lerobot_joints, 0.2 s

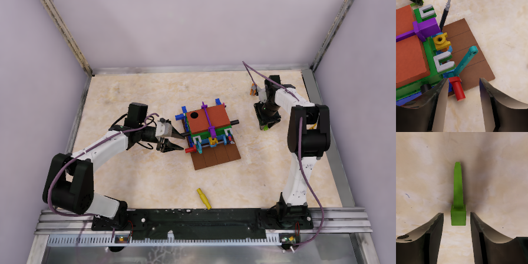R joints 2 117 85 -46 -2 -12, 396 -288 18, 20 6 -98, 24 -97 -1, 33. L joints -18 83 46 -13 69 55, 253 68 143, -6 -96 -27, -99 9 -12, 39. Camera -159 -17 945, 49 3 -87, 0 -100 -3
{"right_j1.pos": 2.4, "right_j2.pos": 117.4, "right_j3.pos": 84.7, "right_j4.pos": -45.9, "right_j5.pos": -2.4, "right_j6.pos": -11.9, "right_grip.pos": 39, "left_j1.pos": -17.6, "left_j2.pos": 83.2, "left_j3.pos": 46.3, "left_j4.pos": -12.8, "left_j5.pos": 69.1, "left_j6.pos": 55.5, "left_grip.pos": 45}

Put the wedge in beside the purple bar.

{"right_j1.pos": 2.4, "right_j2.pos": 117.4, "right_j3.pos": 84.7, "right_j4.pos": -45.9, "right_j5.pos": -2.4, "right_j6.pos": -12.0, "right_grip.pos": 0, "left_j1.pos": -17.6, "left_j2.pos": 83.2, "left_j3.pos": 46.3, "left_j4.pos": -12.8, "left_j5.pos": 69.1, "left_j6.pos": 55.5, "left_grip.pos": 46}
